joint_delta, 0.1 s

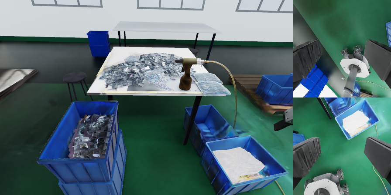R joints 85 -9 -38 -98 78 91 46, 622 -573 210, 39 -7 -92, -33 -94 -7, 72. L joints 56 21 -98 -63 -68 123 -60, 439 771 153, -45 1 -89, 80 -44 -41, 72. Base. Camera 251 -3 624, 81 -1 -59, 1 -100 3

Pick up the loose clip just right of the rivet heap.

R425601559560556505538500 B500500500
